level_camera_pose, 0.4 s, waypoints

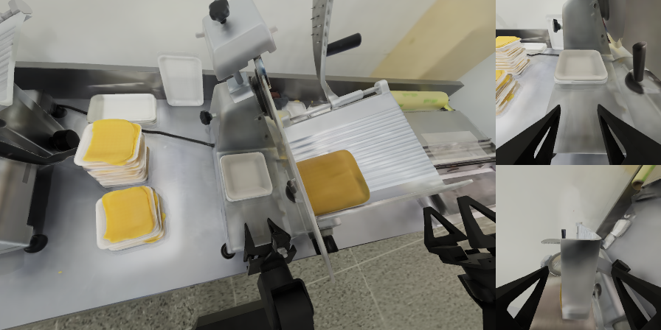R 425 266 90, -20 1 98, 46 88 9, 99. L 107 449 81, -22 37 90, 97 0 24, 57. Camera 580, 16 86 48, 98 -18 0
R606566272480501598546588509099 L527612270478537590597500524057

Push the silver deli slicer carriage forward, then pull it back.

R607566269480500598546588509100 L527612270478537590597499524057
